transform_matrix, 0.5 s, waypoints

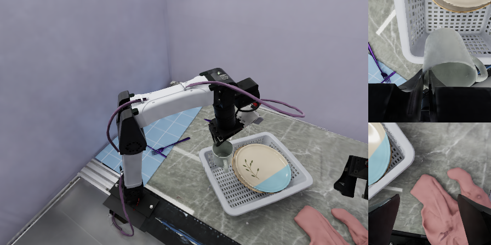R 267 -319 233, 65 11 -76, 18 -98 1, 86. L 253 74 217, 19 -19 -96, -68 -73 0, 7. Camera -120 6 703, 60 33 -73, 48 -88 -1
right matrix: 0.742 0.178 0.646 0.267 0.143 -0.984 0.107 -0.319 0.655 0.012 -0.756 0.233; gripper: 0.086
left matrix: 0.704 -0.683 0.195 0.253 -0.657 -0.730 -0.188 0.074 0.271 0.005 -0.963 0.217; gripper: 0.007

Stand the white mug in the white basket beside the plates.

left matrix: 0.722 -0.683 0.112 0.262 -0.674 -0.731 -0.109 0.064 0.156 0.004 -0.988 0.137; gripper: 0.000
